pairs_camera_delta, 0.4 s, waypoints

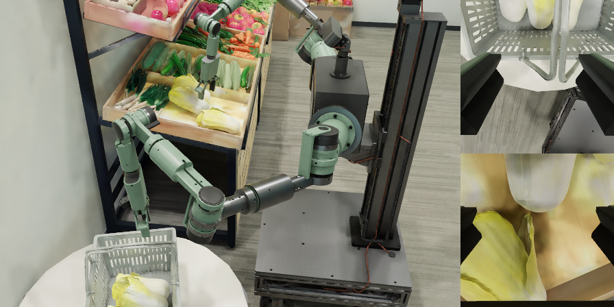R -107 -264 2209, -14 73 67, 54 -52 67, 74. L -244 211 1436, 10 82 57, -12 -56 82, 52. Camera 1407, 0 -83 -56

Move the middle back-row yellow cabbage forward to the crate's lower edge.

R: position x=-21 y=+57 z=+64 rotation rx=+0.8 ry=-0.5 rz=+1.9 grip=+1 | L: position x=+1 y=+1 z=-2 rotation rx=+0.1 ry=-0.4 rz=-0.2 grip=+1
